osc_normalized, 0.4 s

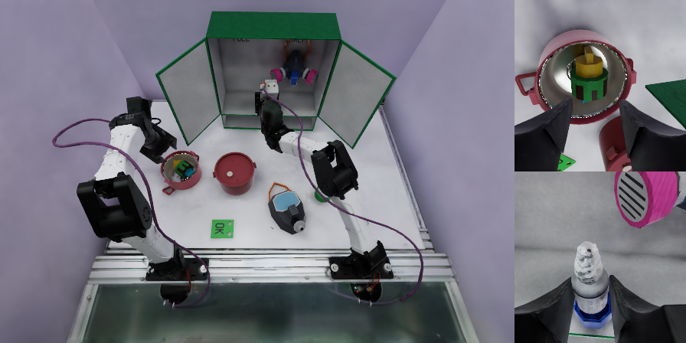R 620 2 166, 100 4 2, 4 -100 1, 34. L 376 359 143, 38 13 -92, 79 -56 25, 52. Camera -107 37 850, 49 0 -87, -1 -100 0

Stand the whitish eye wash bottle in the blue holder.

[-0.004, 0.008, -0.040, 0.000, 0.000, 0.000, 1.00, 0.000, 0.000, 0.000, 0.000, 0.000, 0.000, -0.25]
